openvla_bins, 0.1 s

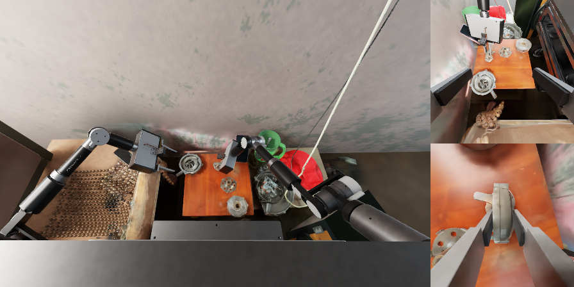R 35 116 1029, -32 41 86, 30 -81 50, 22. L -183 74 791, 71 36 60, 1 86 -52, 82. Base. Camera 978, -1 -52 -85

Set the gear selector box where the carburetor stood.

125 123 120 128 127 128 0 128 128 128 128 128 128 255 128 128 128
